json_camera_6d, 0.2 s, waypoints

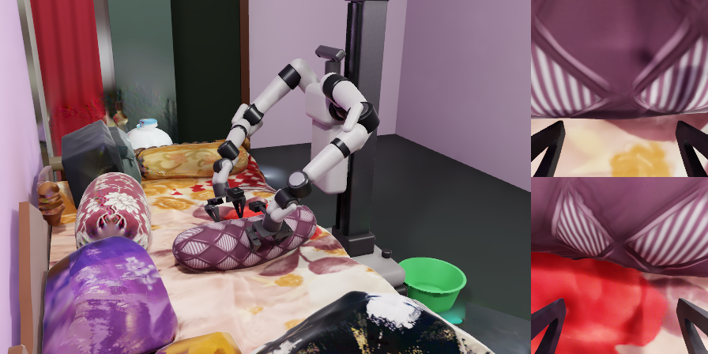R -125 151 1749, 25 97 2, -80 21 -57, 89. L 0 214 1567, -20 76 62, 84 -19 50, 89. Camera 819, 0 -94 -34
{"right": {"position": [-0.125, 0.151, 1.749], "rotation": [0.551, -0.129, -0.825, -0.796, 0.215, -0.566], "gripper": 0.089}, "left": {"position": [0.000, 0.214, 1.567], "rotation": [-0.500, -0.624, 0.600, 0.842, -0.189, 0.504], "gripper": 0.089}}

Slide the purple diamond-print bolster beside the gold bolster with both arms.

{"right": {"position": [-0.120, 0.165, 1.752], "rotation": [0.506, -0.117, -0.854, -0.831, 0.198, -0.519], "gripper": 0.089}, "left": {"position": [0.000, 0.228, 1.574], "rotation": [-0.496, -0.633, 0.595, 0.843, -0.186, 0.505], "gripper": 0.089}}
